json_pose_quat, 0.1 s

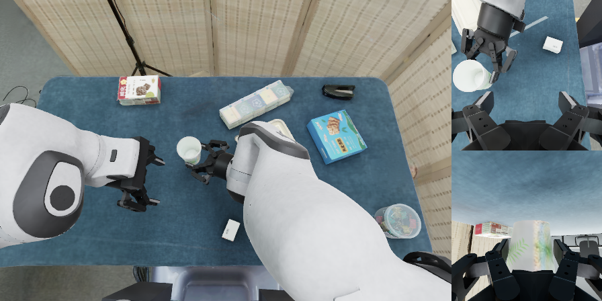R 488 75 108, 37 80 -46, -91 42 0, 59. L 368 135 250, 2 -40 -92, -100 -2 -1, 85. Camera 244 -36 821, 35 2 -94, 6 -100 0
{"right": {"position": [0.488, 0.075, 0.108], "rotation": [0.438, -0.461, 0.720, 0.278], "gripper": 0.059}, "left": {"position": [0.368, 0.135, 0.250], "rotation": [0.140, 0.697, -0.687, 0.150], "gripper": 0.085}}

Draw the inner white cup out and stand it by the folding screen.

{"right": {"position": [0.484, 0.051, 0.121], "rotation": [0.434, -0.477, 0.707, 0.292]}, "left": {"position": [0.377, 0.110, 0.236], "rotation": [0.168, 0.690, -0.680, 0.180]}}
